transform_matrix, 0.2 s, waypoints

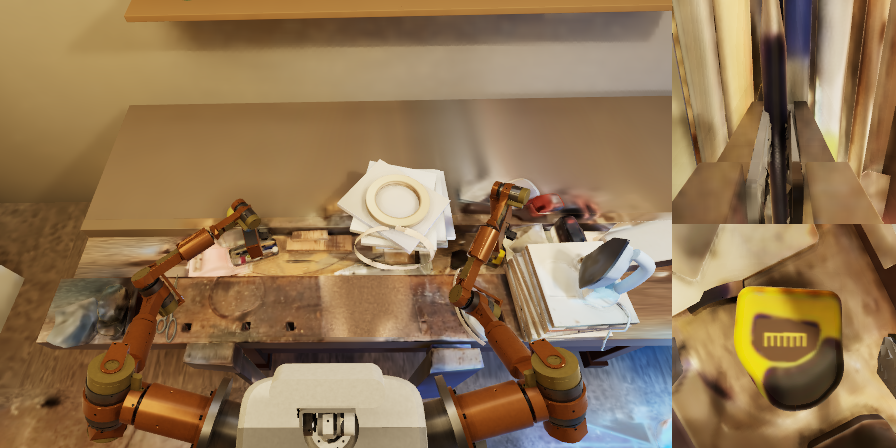R 548 -567 100, -16 -30 -94, -88 47 0, 70. L 587 296 26, 1 0 -100, -96 -29 -1, 4. Camera -88 -22 1299, 52 2 -85, 0 -100 -2
right matrix: -0.442 -0.883 -0.161 0.548 -0.829 0.470 -0.304 -0.567 0.344 -0.001 -0.939 0.100; gripper: 0.070
left matrix: 0.294 -0.956 0.009 0.587 -0.956 -0.294 -0.002 0.296 0.005 -0.008 -1.000 0.026; gripper: 0.004

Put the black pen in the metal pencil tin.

right matrix: -0.441 -0.883 -0.160 0.548 -0.829 0.470 -0.304 -0.567 0.344 -0.001 -0.939 0.100
left matrix: 0.296 -0.955 0.006 0.587 -0.955 -0.296 -0.001 0.295 0.003 -0.006 -1.000 0.021; gripper: 0.000
